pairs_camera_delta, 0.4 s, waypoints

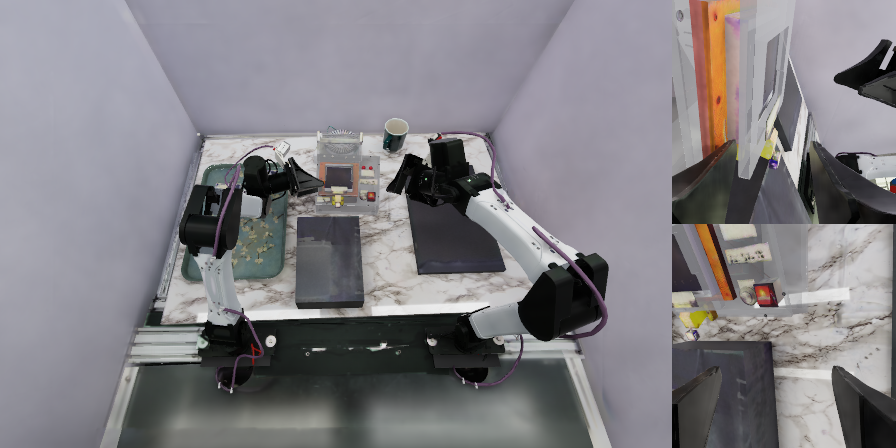R 184 -93 808, -31 -24 92, 90 24 36, 76. L -55 -123 892, 93 -29 24, 19 -18 -96, 50. Camera 851, 0 -49 -87

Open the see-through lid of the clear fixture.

R: position x=-11 y=-9 z=-53 rotation rx=-1.6 ry=-32.3 rz=+11.9 grip=-1 | L: position x=+7 y=-37 z=-90 rotation rx=-13.6 ry=-0.8 rz=-2.0 grip=-1
